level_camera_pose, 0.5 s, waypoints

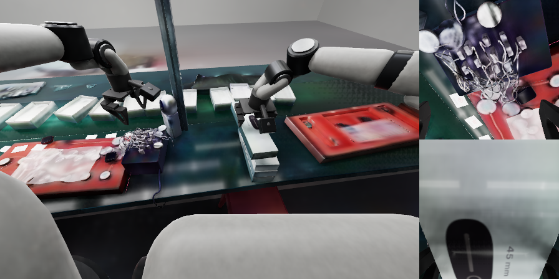R 143 362 436, -3 98 18, -99 0 -14, 78. L -247 305 420, 0 100 0, -30 0 -95, 89. Base. Camera 519, -1 72 70, 100 1 0
R536591359497598518401500486078 L438576355500600500470500405089 B500500500

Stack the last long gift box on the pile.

R545599358499599516400500496066 B500500497
